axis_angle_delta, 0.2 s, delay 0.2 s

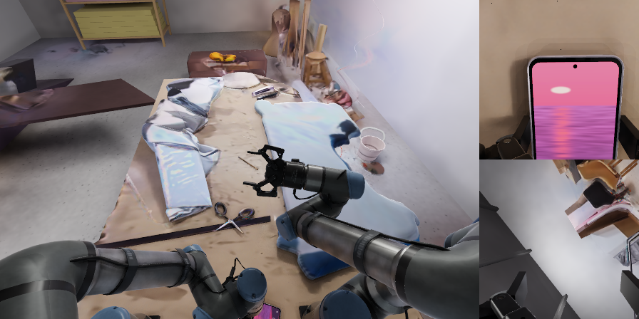R 343 -72 445, 28 96 0, -62 18 -76, 87. L 63 -71 8, -1 0 -100, 94 -35 -1, 79. Camera -106 -39 936, 70 -3 -71, -5 -100 -2

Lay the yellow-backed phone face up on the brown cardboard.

right position: 0.0 0.0 0.0; gripper: 8.8
left position: 0.0 0.0 0.0; gripper: 8.8
